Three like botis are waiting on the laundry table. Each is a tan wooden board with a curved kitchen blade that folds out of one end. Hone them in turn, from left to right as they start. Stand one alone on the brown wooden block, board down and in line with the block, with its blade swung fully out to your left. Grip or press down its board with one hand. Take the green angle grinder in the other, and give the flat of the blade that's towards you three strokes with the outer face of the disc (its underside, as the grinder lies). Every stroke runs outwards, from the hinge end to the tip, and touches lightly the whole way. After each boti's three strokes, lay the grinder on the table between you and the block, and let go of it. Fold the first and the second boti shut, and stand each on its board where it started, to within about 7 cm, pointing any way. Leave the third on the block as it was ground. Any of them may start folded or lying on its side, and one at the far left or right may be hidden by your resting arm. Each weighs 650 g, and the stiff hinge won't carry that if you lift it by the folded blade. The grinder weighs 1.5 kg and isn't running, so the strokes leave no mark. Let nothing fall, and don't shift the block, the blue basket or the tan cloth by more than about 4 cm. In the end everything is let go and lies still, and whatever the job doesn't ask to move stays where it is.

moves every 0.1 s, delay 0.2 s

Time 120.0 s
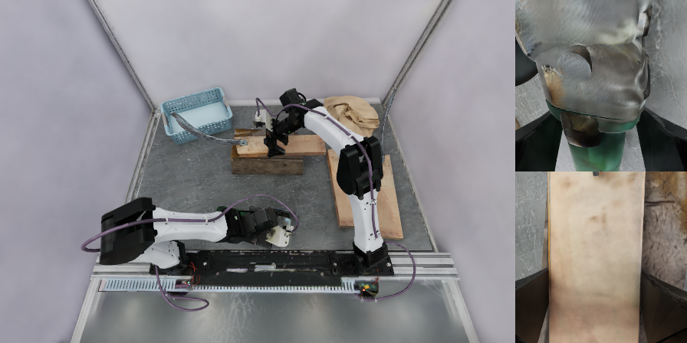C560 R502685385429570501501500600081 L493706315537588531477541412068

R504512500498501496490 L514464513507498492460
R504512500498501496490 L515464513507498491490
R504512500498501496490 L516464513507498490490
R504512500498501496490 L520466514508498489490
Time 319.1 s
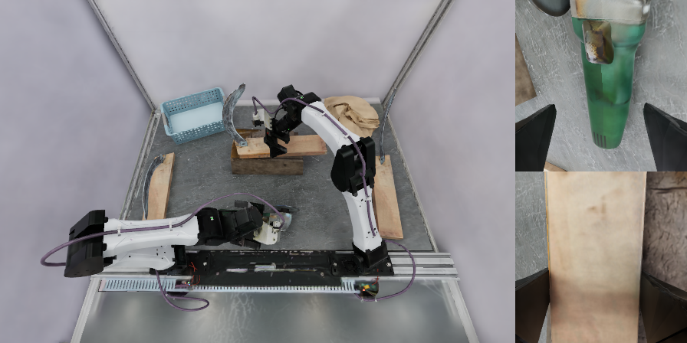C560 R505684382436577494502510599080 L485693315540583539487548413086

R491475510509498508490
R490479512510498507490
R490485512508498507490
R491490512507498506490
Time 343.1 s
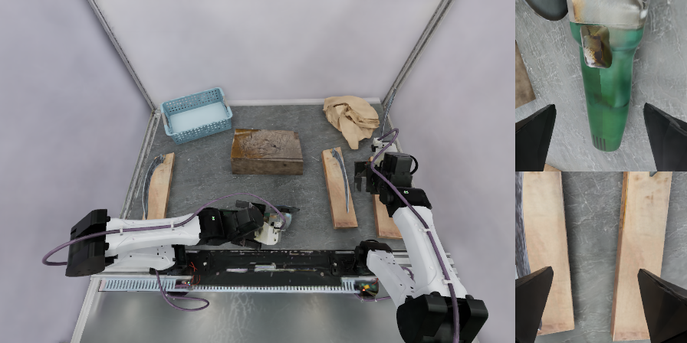C560 R592677346519567571598482490086 L485693315540583539486547413086

R525501536510498492500
R531503538511498491500
R524501531509498492500
R524504530507498493500
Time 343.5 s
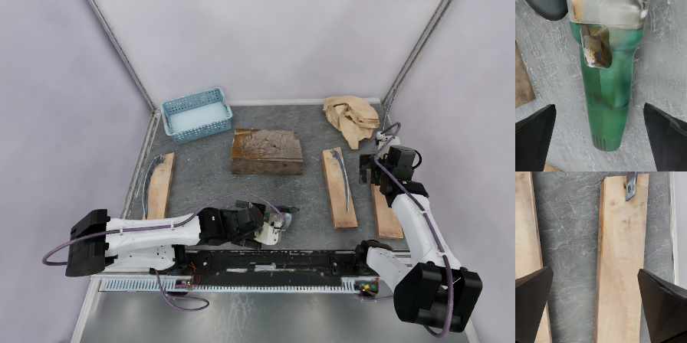C560 R600681354525564573596475488086 L485693315540583539486547413086

R523505529507499494500
R526510528506500495500
R523511522505500496500
R513509515504499497500
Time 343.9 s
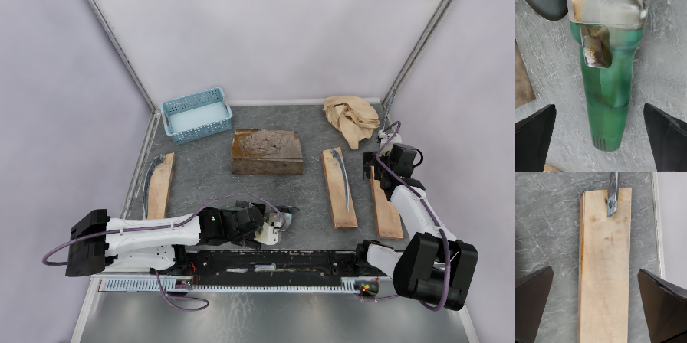C560 R608687360530562573594470486086 L485693315540583539486547413086

R506505511504498498500
R502506507503497499500
R500508504502497500500
R500508503
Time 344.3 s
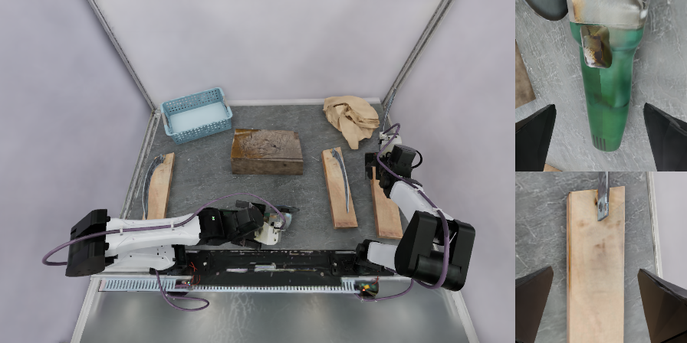C560 R611692362532561572594468485086 L485693315540583539486547413086

R500506503501498501500
R500505504
R500505504
R500506503501498501500
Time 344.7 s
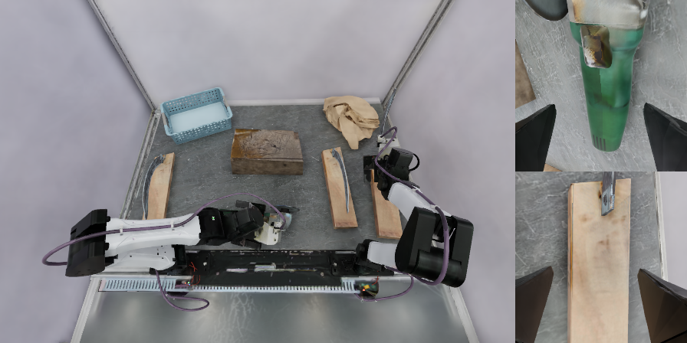C560 R611695361532562571594468486086 L485693315540583539486547413086

R500504504
R501500505
R501498505503498500500
R501497505503498500500
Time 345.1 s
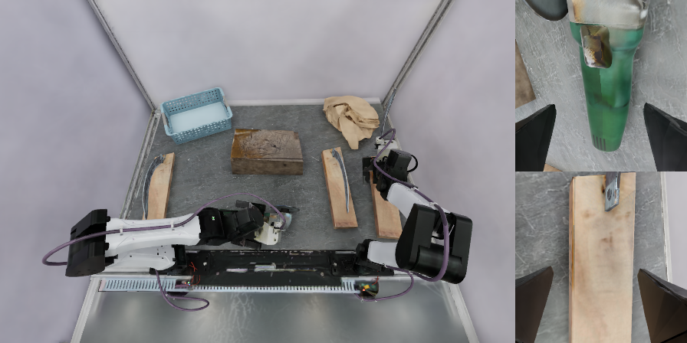C560 R610697361531563571594469486086 L485693315540583539486547413086

R501497505503498500500
R501497505502498501500
R500497505
R500498503
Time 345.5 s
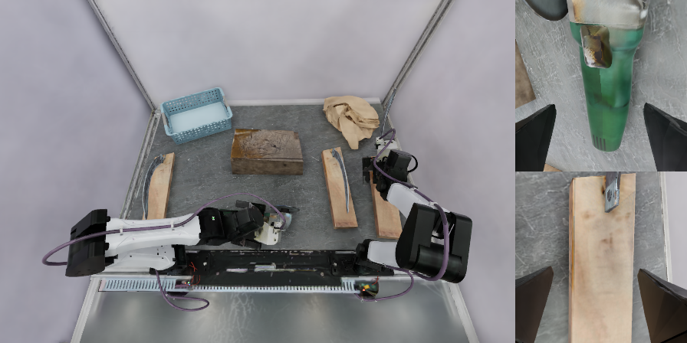C560 R611697361531562572594469487086 L485693315540583539486547413086

R499498503
R500497503
R501497503
R501497502
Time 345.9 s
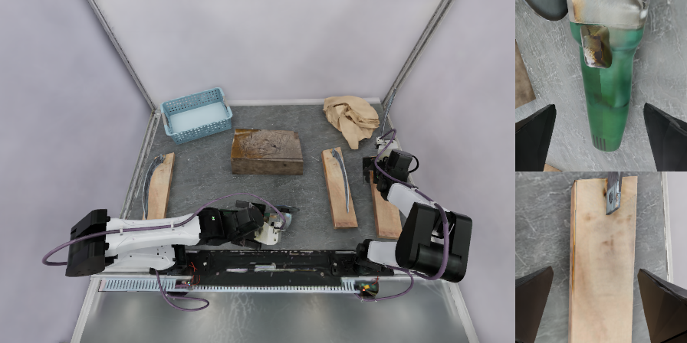C560 R610697361530563572594470488086 L485693315540583539486547413086

R501497502
R501497502
R501497502
R501497502
R501497502
R504502504501501499500
R507508506501503499500
R509515504499503499500
R510519502498502499500
R513514500
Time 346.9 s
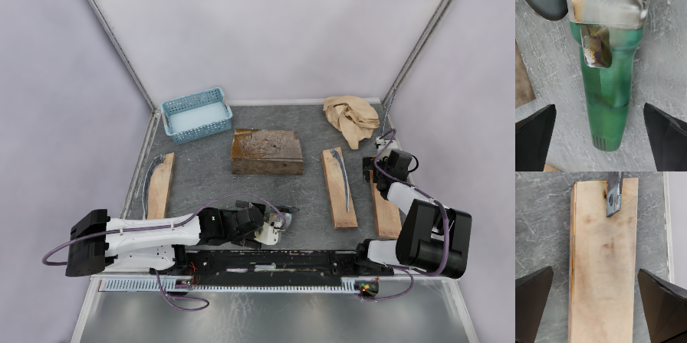C560 R611699362529563572595470488086 L485693315540583539486547413086

R514509499499501499500
R512505499499500503500
R508504499499499506500
R504505501500499512500
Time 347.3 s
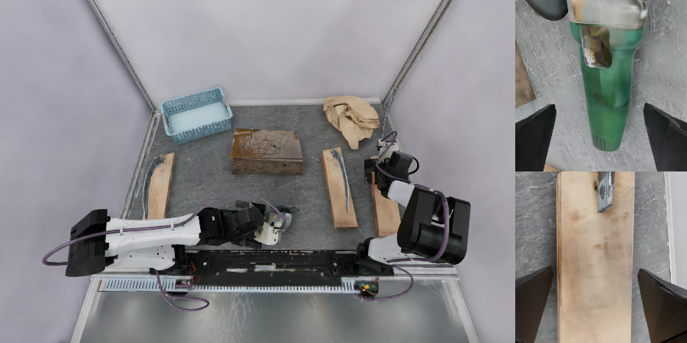C560 R616704362531565569595471486086 L485693315540583539486547413086

R502506501500499516500
R502508501500501517500
R501509500500501517500
R500508500500502514500
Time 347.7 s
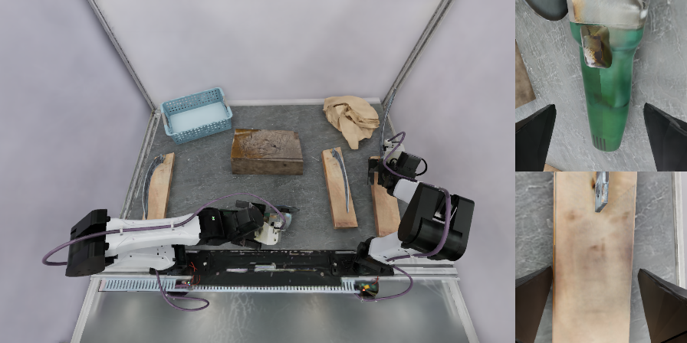C560 R617705363520568571598485487086 L485693315540583539486547413086

R500509499499502512500
R499510499498502510500
R499510498498502509500
R499508497498502506500
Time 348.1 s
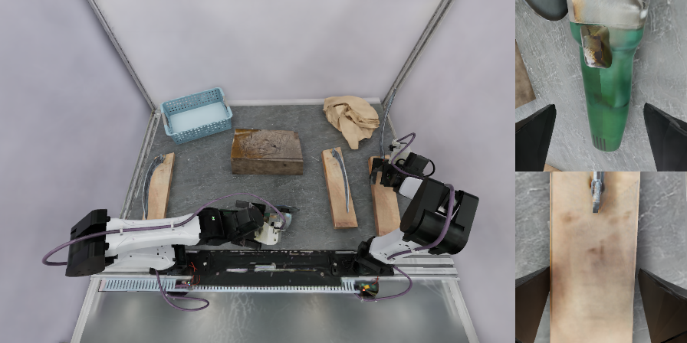C560 R617707363513569571599495487086 L485693315540583539486547413086

R500505496498502504500
R500503496498502503500
R499503496498502502500
R499503496498502502500
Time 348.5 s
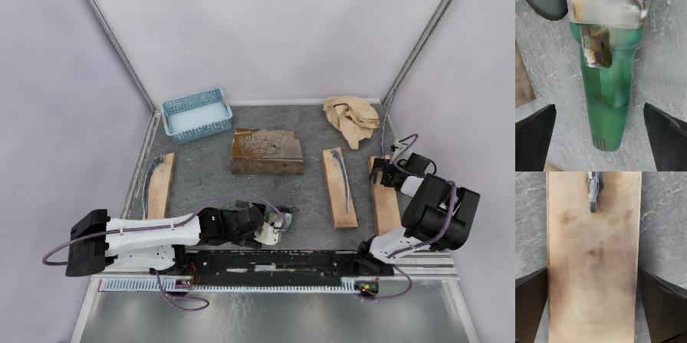C560 R617708363511570571599498486086 L485693315540583539486547413086

R500503496498502502500
R500503497
R499503497
R499503497
R499502498
R499502499
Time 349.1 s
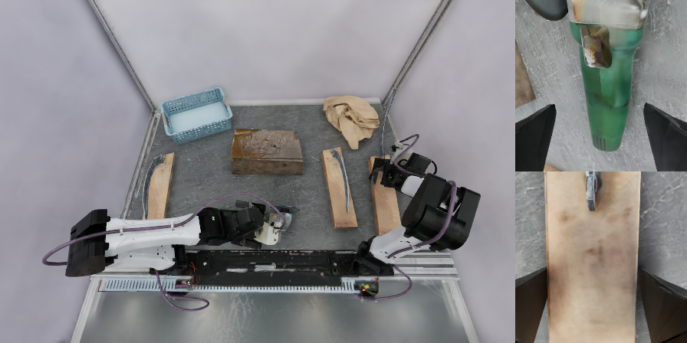C560 R617709363511571570599500485086 L485693315540583539486547413086

R500501499
hold
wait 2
R500501500500499500460
R500500500500499500460
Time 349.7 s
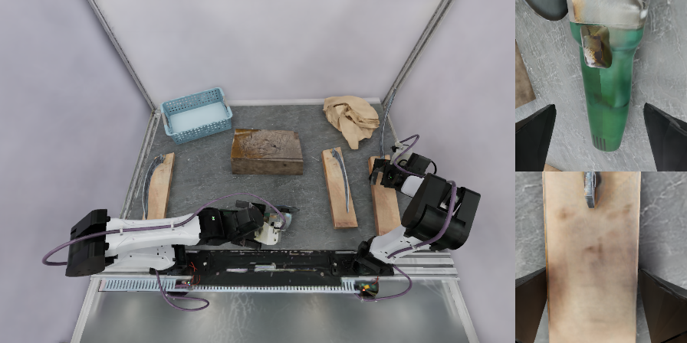C560 R617709362511571569599500484086 L485693315540583539486547413086

R501500500500500499460
R501500500500500499460
R501500500500500499460
R501491500
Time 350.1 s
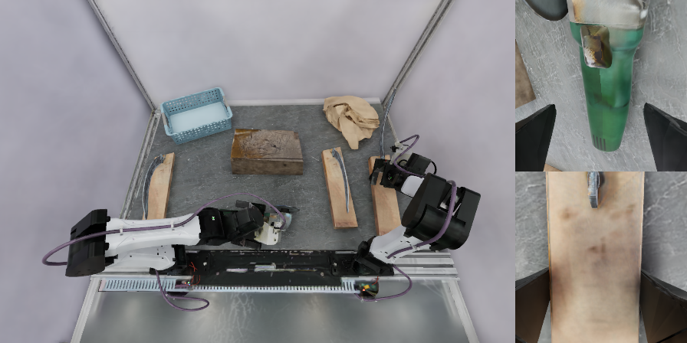C560 R617709362510571570599501485081 L485693315540583539486547413086

R501482500
R501465500
R501449501
R501450504504499498490
R503455511508499497490
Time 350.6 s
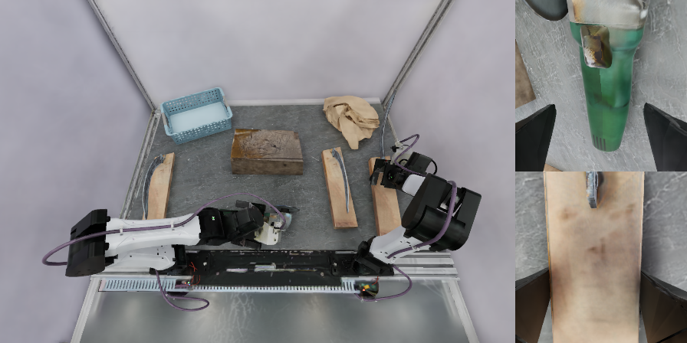C560 R616707359509577563599502483081 L485693315540583539486547413086

R505463517511499496490
R506468519511498496490
R508466522513498495490
R509465525514498495490
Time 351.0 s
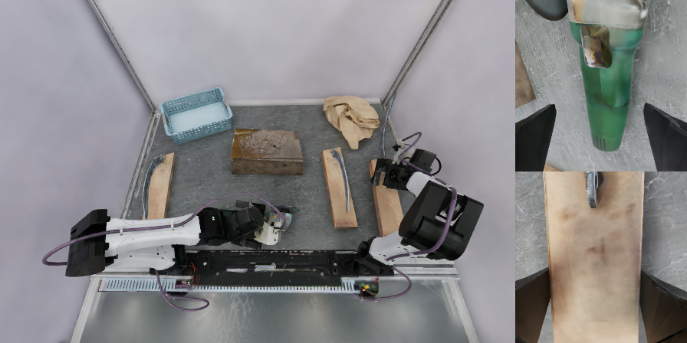C560 R615705356508580560598503483081 L485693315540583539486547413086

R509465525515498494490
R507470522513498495490
R503480516510498497490
R500492510505498499490
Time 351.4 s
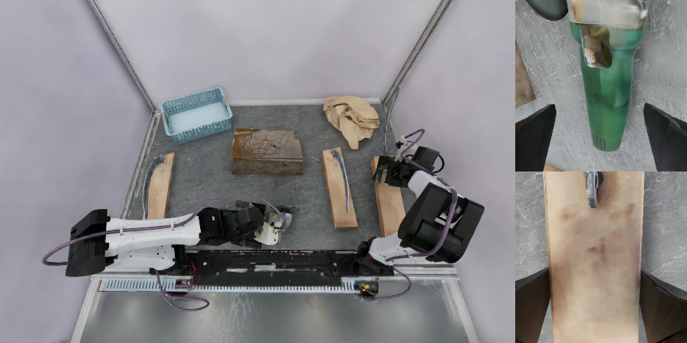C560 R617698360511575566599500483081 L485693315540583539486547413086

R499501504
R498504500
R499504500
R499504499
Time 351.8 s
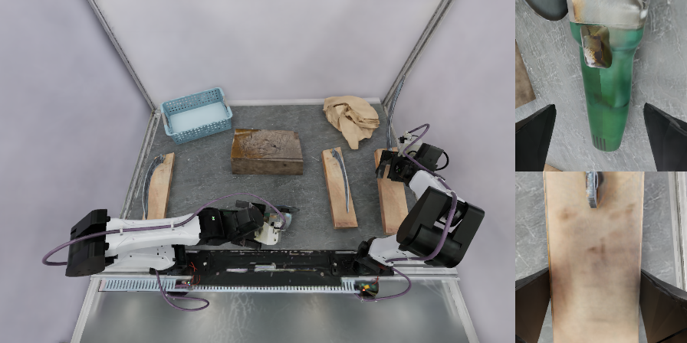C560 R617695362511571570599500484081 L485693315540583539486547413086

R499504499
R499504500
R499504499
R500504499
R500503499
R500503499
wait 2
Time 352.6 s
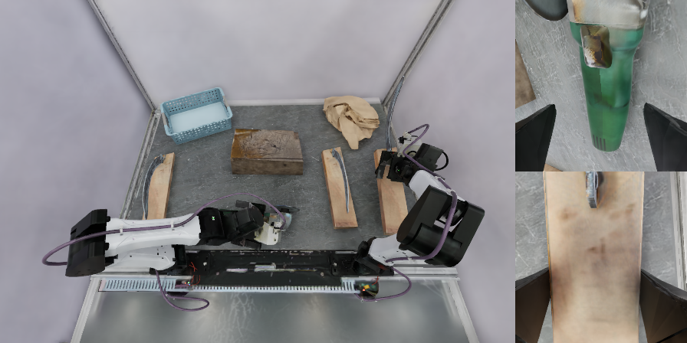C560 R617696362511571569599500484081 L485693315540583539486547413086

hold
R486489507499493500490
R472476515498485500490
R459465521498478499490
R450458524498474500490
R446461519497473501490
R445467511494473502490
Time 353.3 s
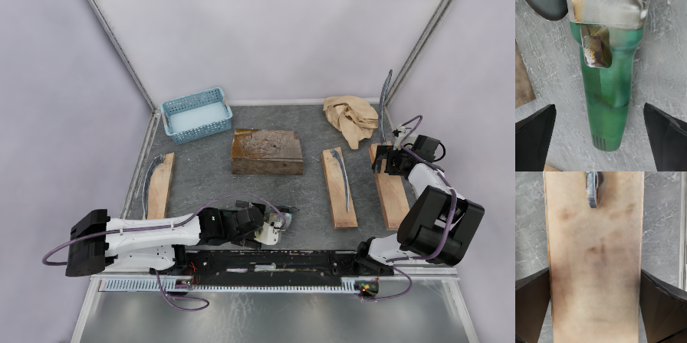C560 R610687370502570571600497501081 L485693315540583539486547413086

R447477505492475502490
R449484501491477502490
R457489497491481502490
R458490497492481502490
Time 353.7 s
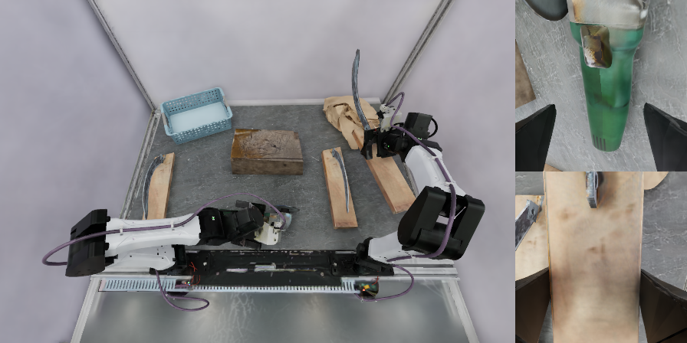C560 R593675378483571569596496528081 L485693315540583539486547413086

R457488499493481501490
R460488499494482501490
R455488499494481501490
R453488498494480502490
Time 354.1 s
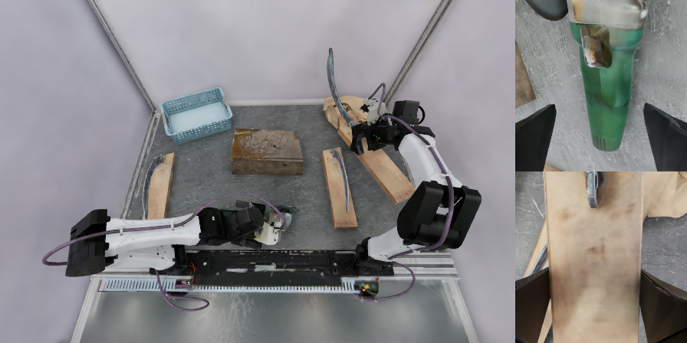C560 R582672382472573563589496545081 L485693315540583539486547413086

R457491496494482501490
R454492495494481501490
R453494492493481501490
R455494491493482501490
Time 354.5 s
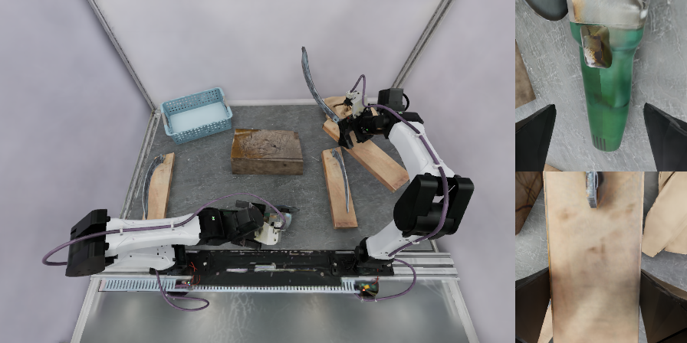C560 R570669385463574556580495560081 L485693315540583539486547413086

R453495490493481500490
R452496488493481500490
R455497487493482500490
R453499486493481500490
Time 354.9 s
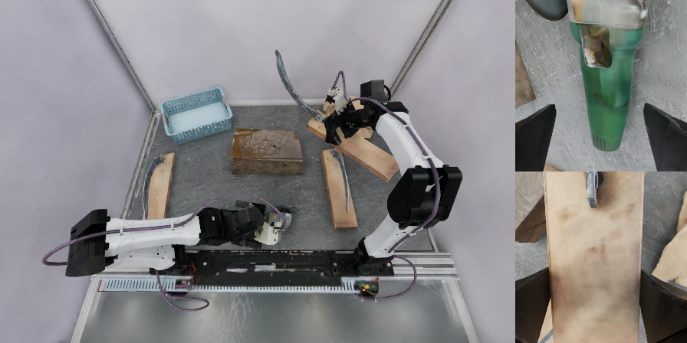C560 R558667388456575549570495571081 L485693315540583539486547413086

R453500485493481500490
R454500484493482500490
R453501483493481500490
R452502481493481500490
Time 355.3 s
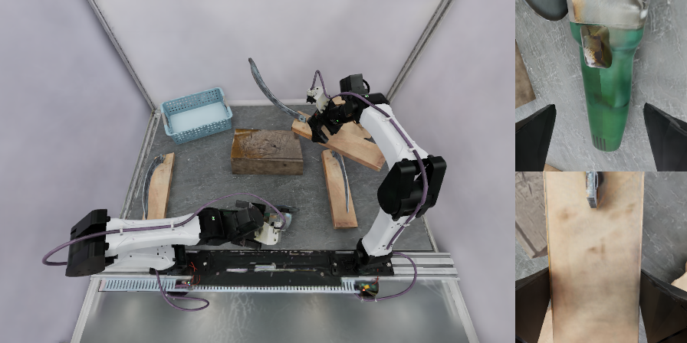C560 R542667389449577539555494584081 L485693315540583539486547413086

R453503481493481501490
R453506481493481501490
R454507481493481502490
R455508481493482502490
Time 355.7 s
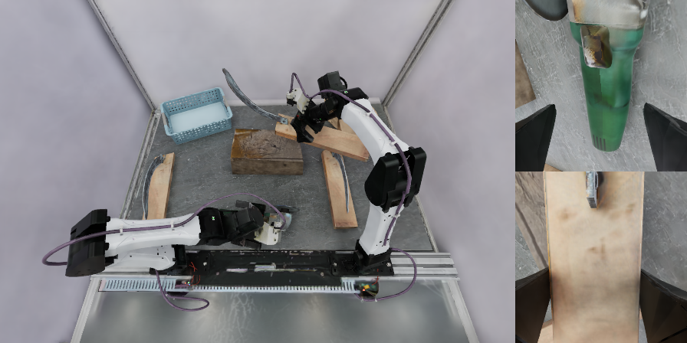C560 R527669390443577529539494592081 L485693315540583539486547413086

R455509480493482503490
R455509479493482504490
R457509478493482505490
R469505479493486504490
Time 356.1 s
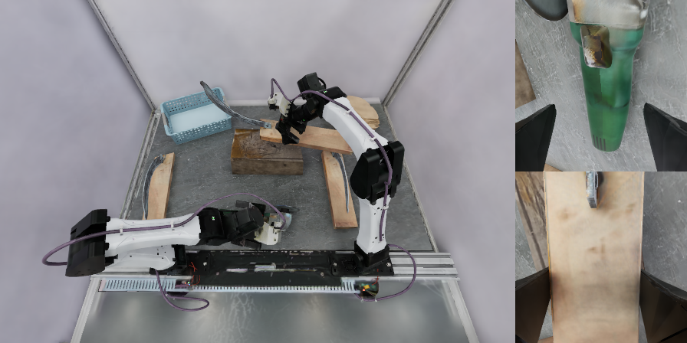C560 R515673391439577521526494596081 L485693315540583539486547413086

R474503479493488504490
R480501479493490503490
R481500480493490504490
R482500480493491503490
